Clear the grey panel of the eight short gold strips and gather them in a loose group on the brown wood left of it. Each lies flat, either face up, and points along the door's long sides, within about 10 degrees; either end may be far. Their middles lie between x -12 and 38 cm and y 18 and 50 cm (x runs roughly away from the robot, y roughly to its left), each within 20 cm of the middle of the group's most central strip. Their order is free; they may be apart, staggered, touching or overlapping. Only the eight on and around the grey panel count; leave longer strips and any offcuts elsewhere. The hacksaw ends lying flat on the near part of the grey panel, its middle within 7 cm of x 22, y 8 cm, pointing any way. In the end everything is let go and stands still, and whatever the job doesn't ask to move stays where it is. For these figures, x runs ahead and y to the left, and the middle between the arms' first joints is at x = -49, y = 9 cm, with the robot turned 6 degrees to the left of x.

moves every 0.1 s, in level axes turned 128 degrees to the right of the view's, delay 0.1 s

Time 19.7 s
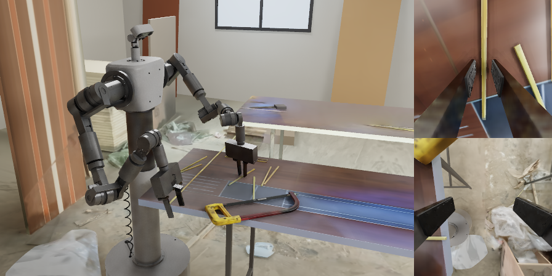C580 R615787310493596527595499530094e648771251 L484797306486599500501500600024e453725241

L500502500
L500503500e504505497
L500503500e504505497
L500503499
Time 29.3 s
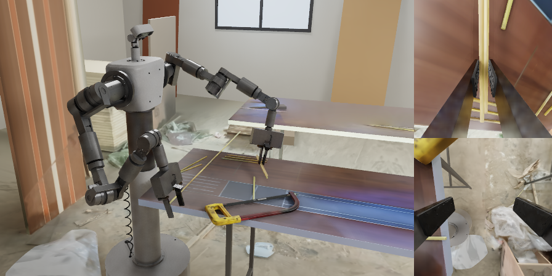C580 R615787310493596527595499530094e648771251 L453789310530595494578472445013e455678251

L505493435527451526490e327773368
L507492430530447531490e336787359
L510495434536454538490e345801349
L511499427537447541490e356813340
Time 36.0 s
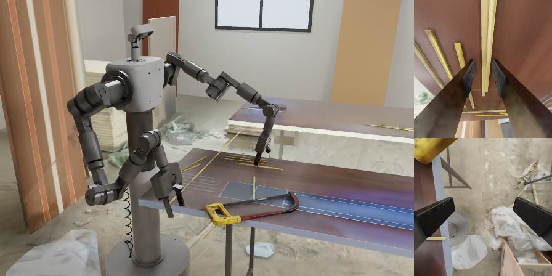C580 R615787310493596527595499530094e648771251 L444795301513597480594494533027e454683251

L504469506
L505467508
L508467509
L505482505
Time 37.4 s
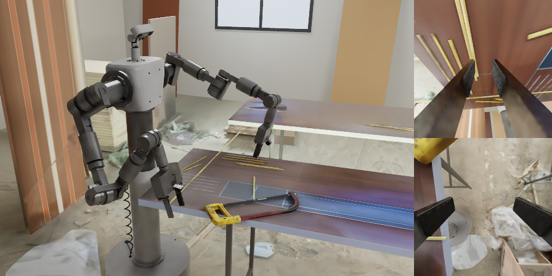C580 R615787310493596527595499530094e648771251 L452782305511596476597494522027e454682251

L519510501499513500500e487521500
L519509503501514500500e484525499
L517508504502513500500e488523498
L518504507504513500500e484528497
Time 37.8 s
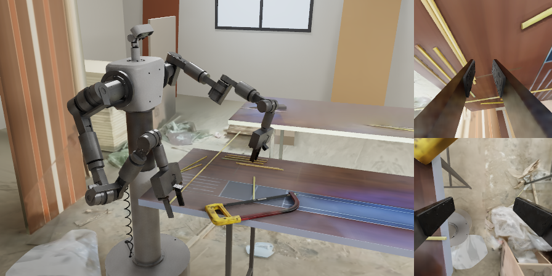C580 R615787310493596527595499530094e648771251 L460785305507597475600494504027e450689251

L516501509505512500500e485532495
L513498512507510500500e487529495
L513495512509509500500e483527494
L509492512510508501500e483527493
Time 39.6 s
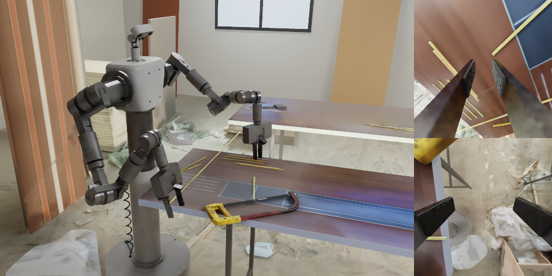C580 R615787310493596527595499530094e648771251 L470775318502600508597500474027e437716244

L536525516511525495500
L543529520513531493500
L546524521512533491500e501509496
L546517521511532489500e505499501
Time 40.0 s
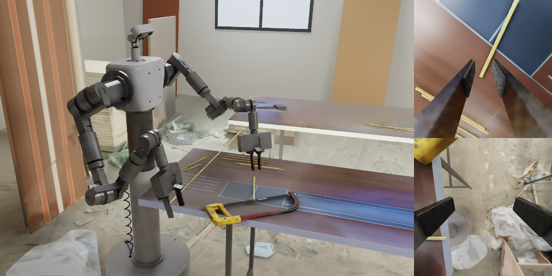C580 R615787310493596527595499530094e648771251 L488786327520596522574500433027e438722242

L539517517508526490500
L532520513506521492500
L518517507503511495500
L505513502
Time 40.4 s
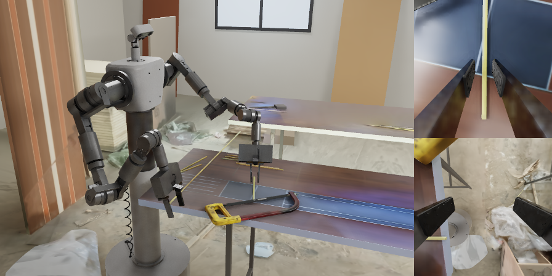C580 R615787310493596527595499530094e648771251 L499795332536591522551501414027e441722242

L501507500
L500502500
hold
hold
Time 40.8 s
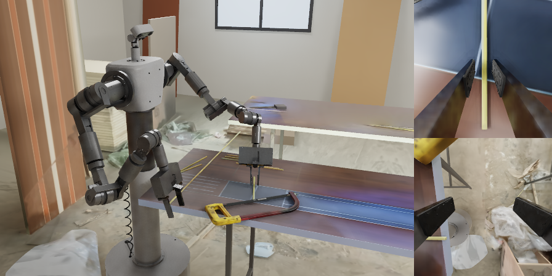C580 R615787310493596527595499530094e648771251 L499796333536591522551500414027e442722242

L500501500
L501502500
L501502500
L500503500
L500503500
L500503499
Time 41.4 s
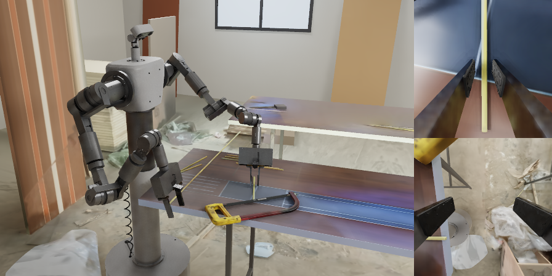C580 R615787310493596527595499530094e648771251 L499797333536591522551500414027e443722242

L500502499e496497501
L500502500e496497501
L500503500
L500503499
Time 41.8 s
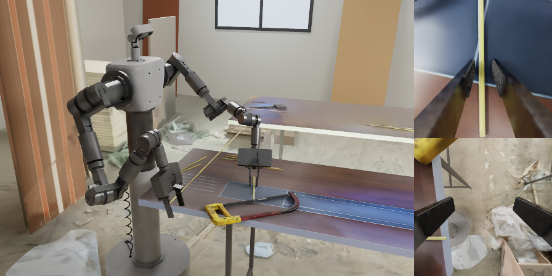C580 R615787310493596527595499530094e648771251 L501797332537590522550500414027e442721242

L500500500
hold
L500500499
hold
hold
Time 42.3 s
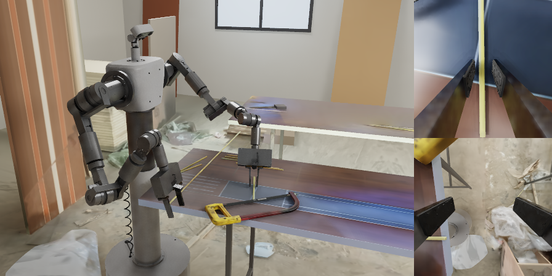C580 R615787310493596527595499530094e648771251 L501797332537590522550501413027e442721242

hold
hold
L500500500500500500474
L500500500500500500474
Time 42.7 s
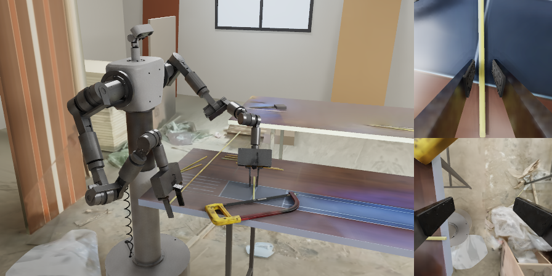C580 R615787310493596527595499530094e648771251 L501797332537590522550500413018e442722242

L500499500500500500491
L500500500500500500492
L500500500500500500492
L499500500500500500493
L500492500
L501485500
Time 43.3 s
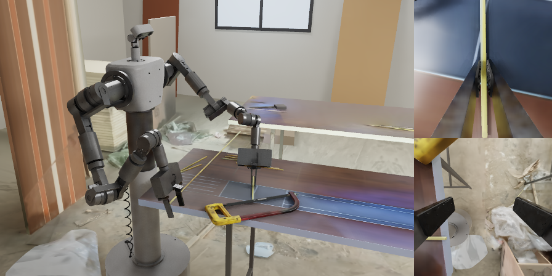C580 R615787310493596527595499530094e648771251 L501797332537590522550500414008e440723241

L491480491500492500493
L482478481500483500493
L469488468500476501493
L465492461500471501493
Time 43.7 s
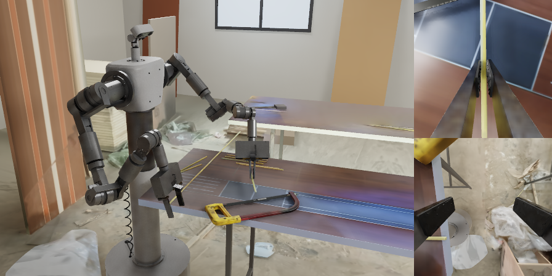C580 R615787310493596527595499530094e648771251 L497788327534590528565499424008e433729237

L459499455500466501493e481552459
L457501452500463501493e496554456
L457504449499462500493
L458502450500462500493
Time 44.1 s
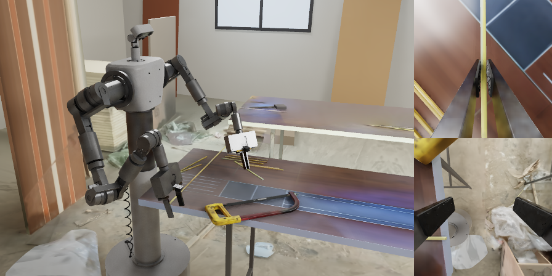C580 R615787310493596527595499530094e648771251 L478786306512590542597499475008e425750220

L461507454500465501493e518537463
L465511457500468501493e524535464
L473517464499473500493
L478521472499479500493
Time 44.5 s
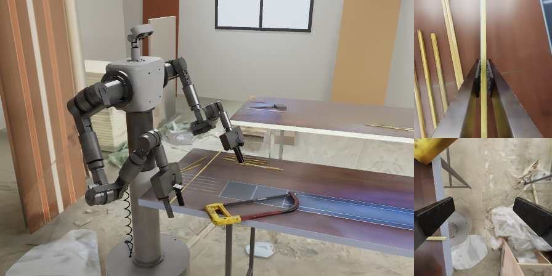C580 R615787310493596527595499530094e648771251 L463790290492590542598500518008e429762207

L488520485500490500493
L497516495e509511484
L501508500e510506492
L500503499
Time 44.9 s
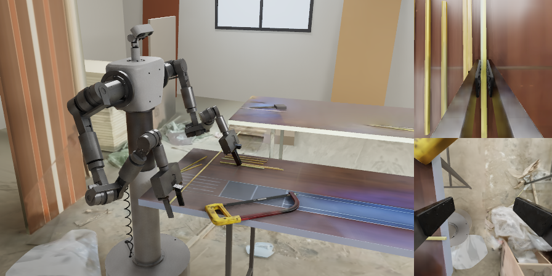C580 R615787310493596527595499530094e648771251 L458797284487590541595500531008e432768199

hold
hold
L500493500500500500517
L500485500500500500517
L513480501500508500508
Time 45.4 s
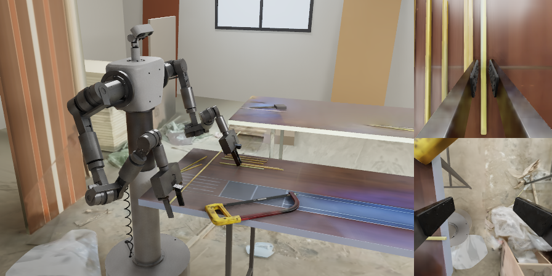C580 R615787310493596527595499530094e648771251 L458795284486590541595500532020e433768200

L526478502501516500500
L539483504501525500500e506495509
L548489505501530500500e507496508
L556495498502535499500
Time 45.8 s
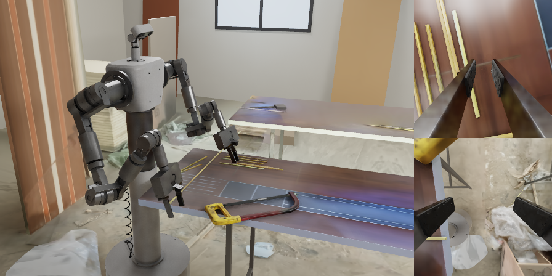C580 R615787310493596527595499530094e648771251 L471788285498590544600500504024e435765204

L560498491502539499500
L562500480501541499500e502500501
L562500473501543499500e507501500
L561500461501544498500
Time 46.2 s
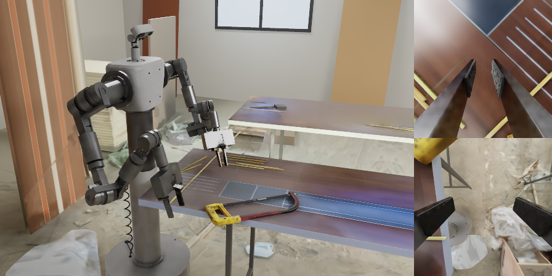C580 R615787310493596527595499530094e648771251 L500788278527589537580500440024e435764206

L557499453501543498500
L550500446501541498500e510503498
L546500442500540498500e519506495
L538503440499536498500
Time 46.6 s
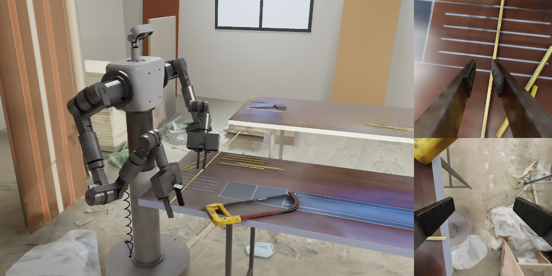C580 R615787310493596527595499530094e648771251 L520787259545588518536501407024e437764206

L531505441500533498500
L521513448500526499500e516512483
L513519455500521499500e519517474
L506519475499510499500
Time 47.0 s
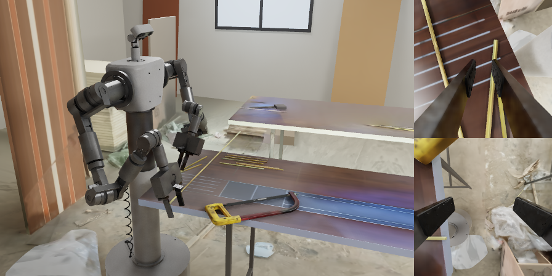C580 R615787310493596527595499530094e648771251 L532792234549587495488501401024e442768202

L502515493
L500508499e510507488
L500503500e512505491
hold
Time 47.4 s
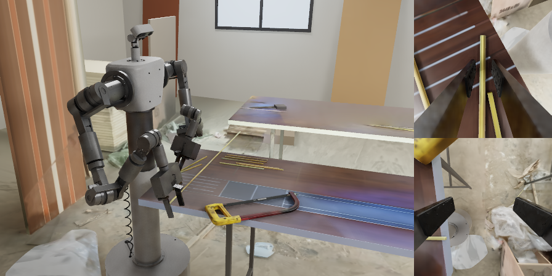C580 R615787310493596527595499530094e648771251 L532796232550587493486500401024e445771196

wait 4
L500501501
L500502502e514504492
L500502502e518505489
L501502500
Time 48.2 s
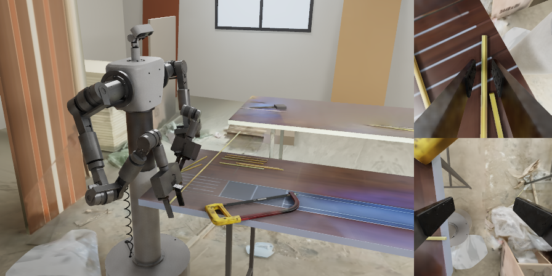C580 R615787310493596527595499530094e648771251 L533797233550586493486500401024e448772194

L501501501
L500501501
L500502500e510502494
L500502500e512503492
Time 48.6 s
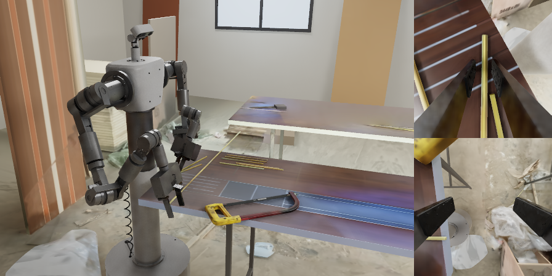C580 R615787310493596527595499530094e648771251 L533797233550586493486500401024e451773192

L501502500
L500500500
L500500500
hold
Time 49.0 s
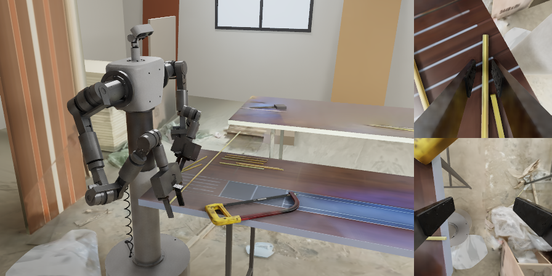C580 R615787310493596527595499530094e648771251 L533797233550586493486500401024e453774191

hold
L500500500500500500476
L500500500500500500476
L500501500500500500492
L500500500500500500492
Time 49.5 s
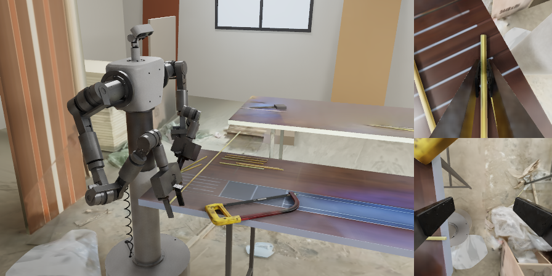C580 R615787310493596527595499530094e648771251 L533797233550586493486500401009e454773191

L500500500500500500492
L500492500
L500485500
L494480517500492500492
L488478534500483500492
L480483550501475500492
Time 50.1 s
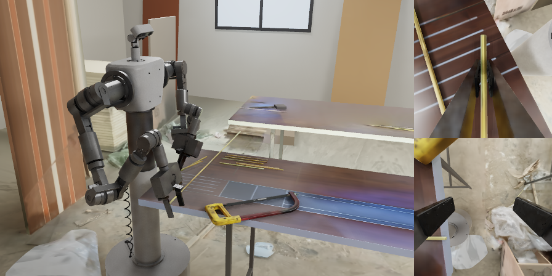C580 R615787310493596527595499530094e648771251 L530790240550587499498500400009e455772194

L474488558501470500492
L465494562500465500492e487496508
L458498563500462500492e483497507
L449500559500459501492
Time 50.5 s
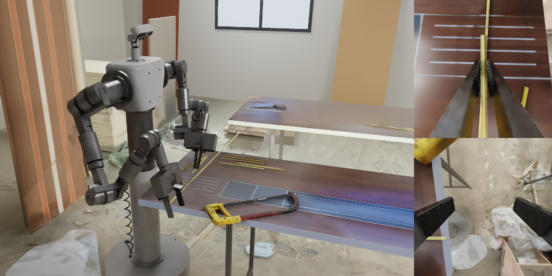C580 R615787310493596527595499530094e648771251 L516787266545586524547500412009e454770197

L446500554500456500492
L442500545501456500492e493501499
L440500537501457500492e489499503
L438500525500459501492
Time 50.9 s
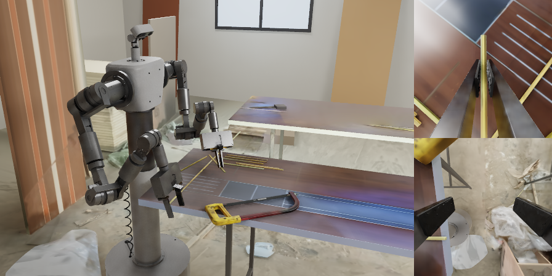C580 R615787310493596527595499530094e648771251 L492787285521586546591500459009e452770197

L440500516500460501492
L448505517500464500492e495497506
L456510520500467500492e488494512
L464515523500474501492
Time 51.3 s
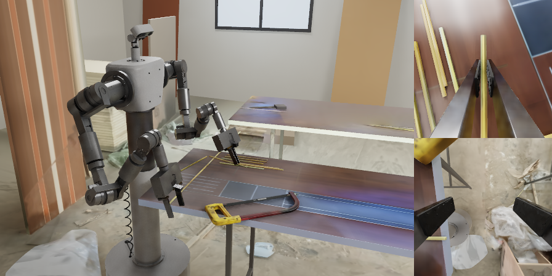C580 R615787310493596527595499530094e648771251 L472788292497587550600499508009e452770198

L473518522500480501492
L486517512500489500492e487497506
L497514504e478499502
L498508501
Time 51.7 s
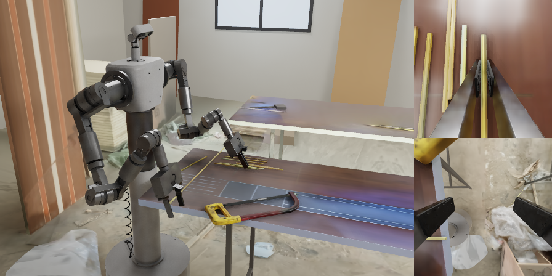C580 R615787310493596527595499530094e648771251 L463795299485586548595499532009e450768201

L499502500
hold
hold
L501493500500500500516
L501485500500500500516
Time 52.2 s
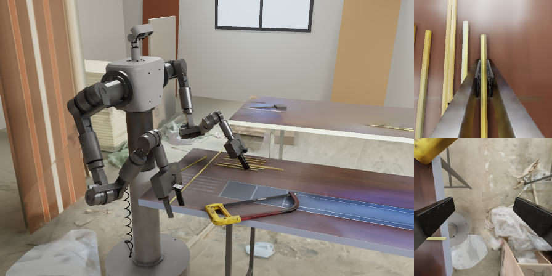C580 R615787310493596527595499530094e648771251 L462796299484586548595500532016e445767202

L506480490498508499508e484494510
L513478481496515499500e477494509
L518487471494522500500
L523495465493527499500
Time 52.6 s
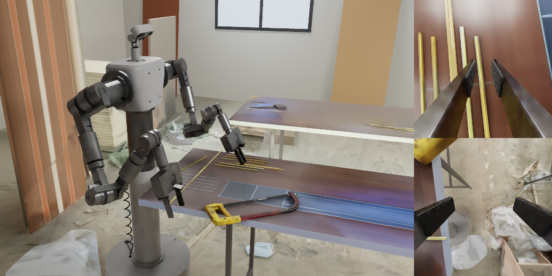C580 R615787310493596527595499530094e648771251 L467788294493588546599499517024e441766205

L527499461491532500500
L531500460490535501500
L533500459489537503500
L535500457489539505500
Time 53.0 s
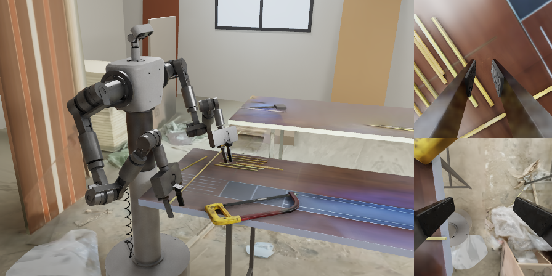C580 R615787310493596527595499530094e648771251 L481788275513595529592500461024e436764206

L535500453491539506500
L535500450492539507500
L533500450493538508500e525496509
L532499452494536509500e533498506
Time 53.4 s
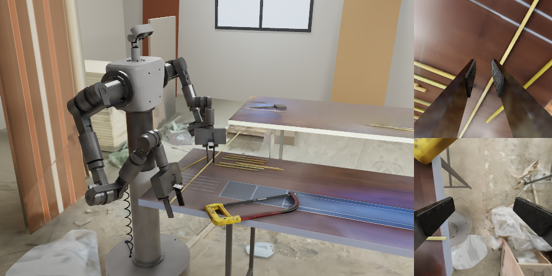C580 R615787310493596527595499530094e648771251 L493789257513598511561501421024e438761210

L529503454495532508500
L525505458497530508500
L515513461499524507500e573530445
L512519462498517504500
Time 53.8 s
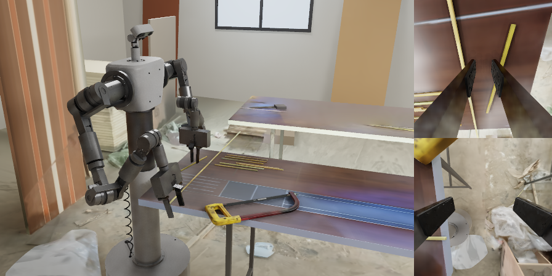C580 R615787310493596527595499530094e648771251 L505790237503600502512502401024e457765204

L505519477498508502500
L502516492
L500508499
L499502499
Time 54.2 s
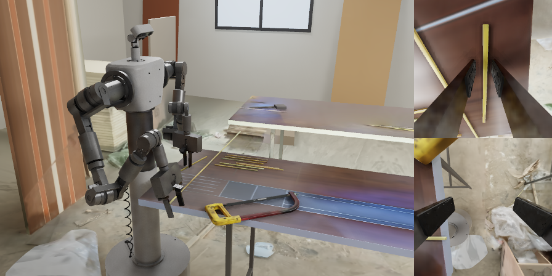C580 R615787310493596527595499530094e648771251 L506797231500600500505500400024e470771191

L500500500
hold
L500501500
L500502499
L500503499
L500503499
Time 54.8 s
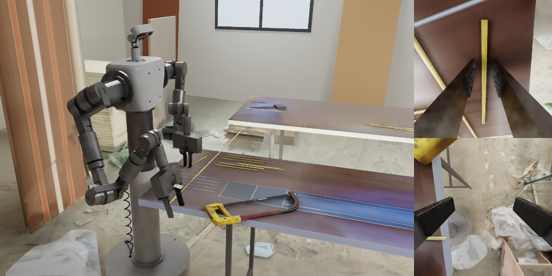C580 R615787310493596527595499530094e648771251 L506797231500600500505500400024e469772190

L500502499
hold
L500501500
L500502500
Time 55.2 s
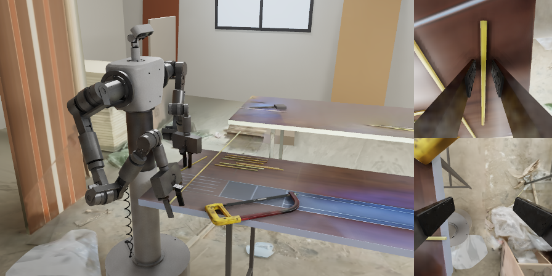C580 R615787310493596527595499530094e648771251 L506798231501600501505500400024e469772189

L500502500
L500502500
hold
L500502500
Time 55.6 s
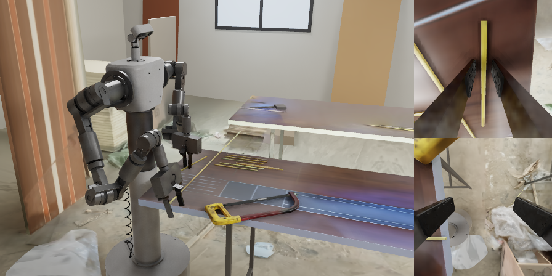C580 R615787310493596527595499530094e648771251 L506798231501600500505500400024e469772189

L500502500
L500502500
L500500500
L500500500
L500500500
L500499500
L500498499
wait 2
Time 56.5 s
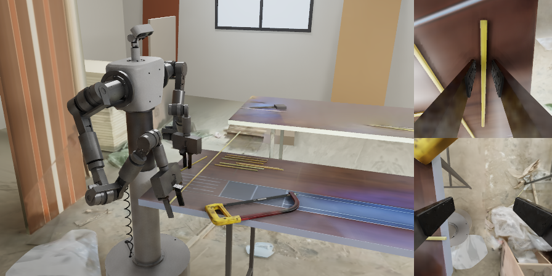C580 R615787310493596527595499530094e648771251 L506799230501600501505501400024e469772189

hold
hold
L500500500500500500476
L500500500500500500476
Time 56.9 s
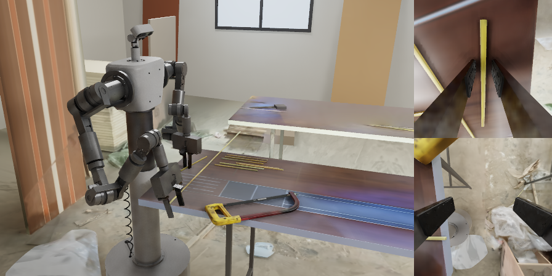C580 R615787310493596527595499530094e648771251 L506799230501600500505500400008e469772188

L499500501500500500492
L500500500500500500494
L500500500500500500494
L500500500500500500494
L500493500
L500485500
L498480513500492500494
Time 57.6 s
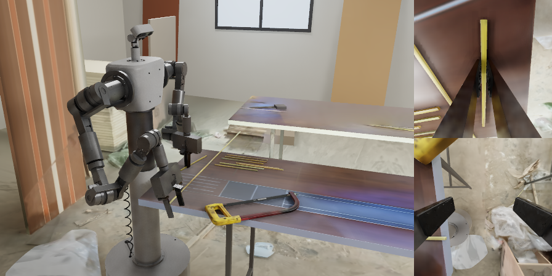C580 R615787310493596527595499530094e648771251 L505796230500600500505500400007e471771190

L495478527500485500494
L486482532500478500494
L478488532500473500494e490489524
L475494540501469500494
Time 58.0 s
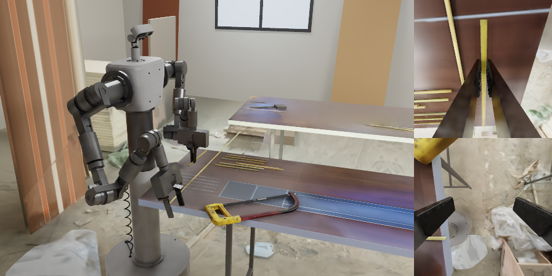C580 R615787310493596527595499530094e648771251 L502789241501600500531500405007e474766198

L475498547501465500494
L474499552500462500494e482484530
L473499554500462500494e480481532
L472498555500461500494
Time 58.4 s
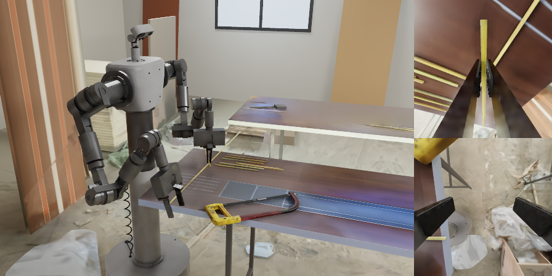C580 R615787310493596527595499530094e648771251 L490788263501600500580500440007e467759210

L472498555500461500494
L473499552500463500494e484476529
L475499550501464500494e483475529
L477503546501468501494
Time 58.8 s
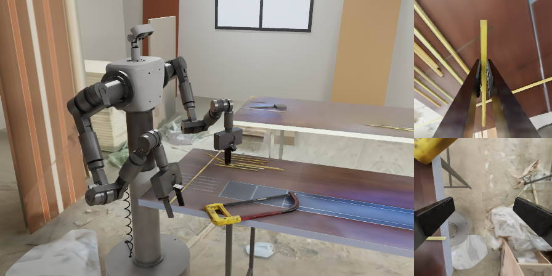C580 R615787310493596527595499530094e648771251 L480788282501600500599499486007e462751220

L479508542500471501494
L483514533500476500494e483483517
L487517527500482500494e478487513
L491518513500491500494
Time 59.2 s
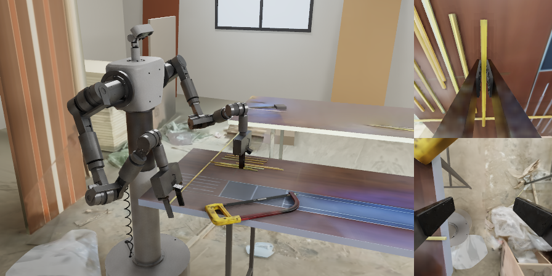C580 R615787310493596527595499530094e648771251 L471795299500600500596500529007e457744228

L497514504
L500508500e490501500
L500502500e490499502
hold
